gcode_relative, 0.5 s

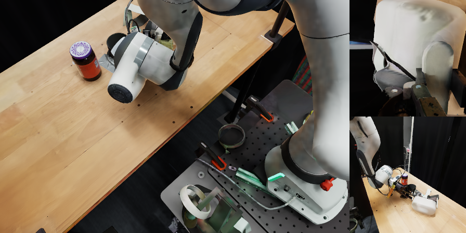R 598 2 57, 54 -75 -38, -30 25 -92, 32. Camera 44 380 770, 35 -29 -89, -65 -76 0

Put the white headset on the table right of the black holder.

G91 G1 X0.5 Y0.0 Z0.8 A0.0 B0.2 C0.2 S51.9
